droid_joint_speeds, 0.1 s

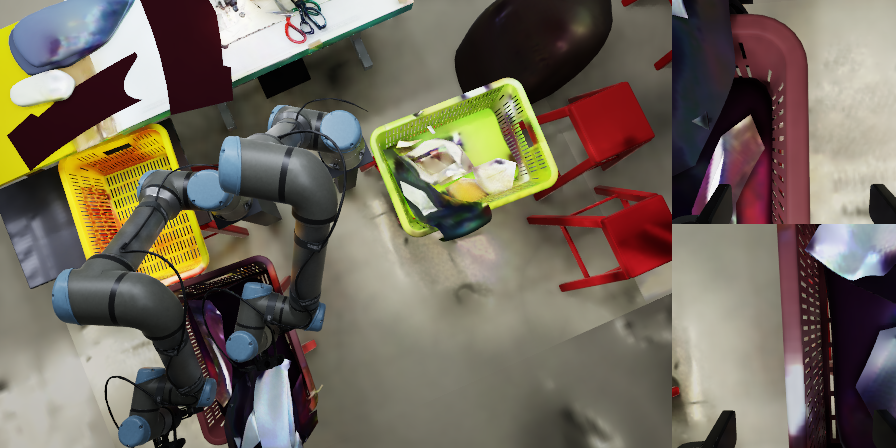R joints 56 -118 -99 -51 97 -27, -455 225 778, -11 -8 -99, 12 99 -9, 87. L joints 63 -131 -93 -34 96 -22, -593 624 720, -26 2 -97, 8 100 0, 88. Camera -306 -86 2086, 6 0 -100, -41 -91 -3

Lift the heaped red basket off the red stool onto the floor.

[0.03, -0.21, 0.03, 0.11, 0.00, -0.07, 0.00, 0.00, 0.00, 0.00, 0.00, 0.00, 0.00, 0.00]
